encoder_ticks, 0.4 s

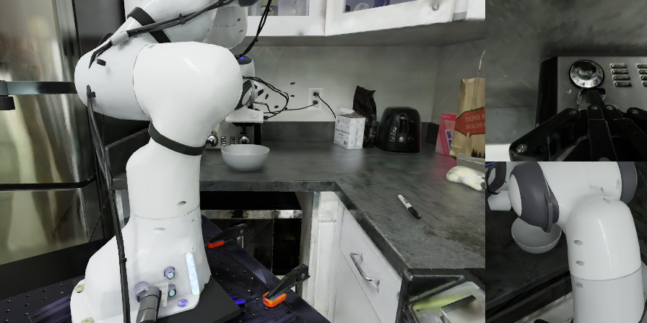R joints 38 35 11 -108 13 182 -24, 541 566 103, 38 50 -77, -80 60 0, 0. Camera -149 -447 298, 54 80 -26, 83 -56 0
2475,2443,2171,820,2198,4121,1780,0

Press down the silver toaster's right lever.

2563,2394,2112,812,2202,4090,1830,0
